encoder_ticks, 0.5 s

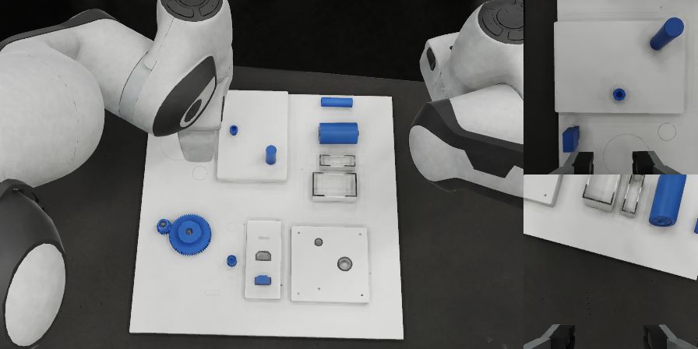R joints -35 37 35 -114 -33 141 -41, 600 -256 97, -1 0 -100, 96 28 0, 49. L joints 1 40 -16 -104 21 142 105, 631 95 84, 3 3 -100, -100 -4 -3, 27. Camera 147 -15 1021, 38 2 -92, 5 -100 0
1648,2470,2443,749,1673,3652,1586,49,2058,2504,1863,868,2284,3664,3245,27

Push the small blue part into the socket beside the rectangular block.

1648,2470,2443,749,1673,3652,1586,50,2068,2638,1858,1046,2269,3606,3303,29
